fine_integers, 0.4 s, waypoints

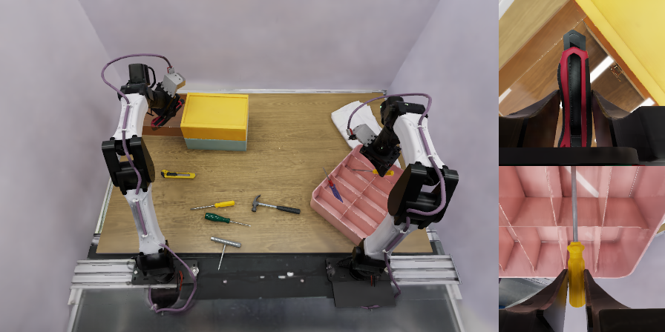R 284 -393 141, -3 -2 -100, 72 -69 -1, 17. L 561 325 128, 57 -39 -73, -68 -72 -15, 33. Camera -165 43 961, 50 -1 -87, -1 -100 0
28359,-39284,14137,28846,12337,-534,1711,56132,32489,12792,25658,-11120,10950,3319

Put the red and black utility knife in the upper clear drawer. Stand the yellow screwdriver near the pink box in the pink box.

29881,-38224,10216,28901,12214,-540,0,56555,32500,13043,25588,-11238,11945,0
